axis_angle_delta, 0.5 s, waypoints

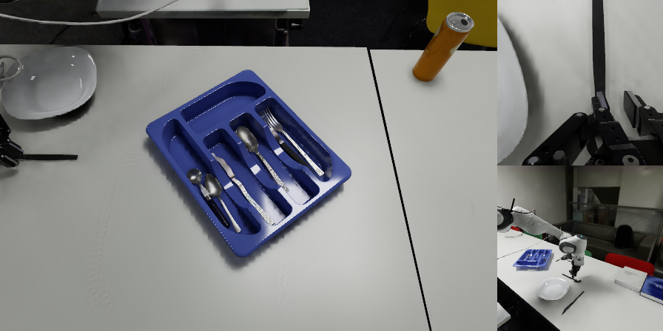R 621 -372 31, 1 17 -98, 100 0 1, 23. Camera 937 108 610, -45 1 -89, 1 100 1

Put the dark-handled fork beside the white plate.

position: -1.7 8.9 6.8; rotation: -0.17 0.14 -0.98 9.1; gripper: 0.0
